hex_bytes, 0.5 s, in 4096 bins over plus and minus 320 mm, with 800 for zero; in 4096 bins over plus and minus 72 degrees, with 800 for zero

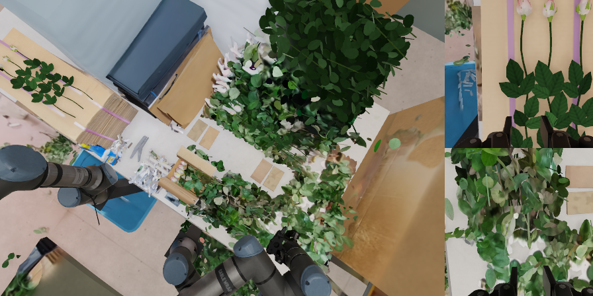R 244 865 -272, 0 100 6, 57 -5 82, 30. L -917 766 405, -3 100 2, 56 0 83, 34. Camera 1186, 0 99 12, 100 0 0

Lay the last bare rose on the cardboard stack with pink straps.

800800800800800800A688027FE80B8008008009D1
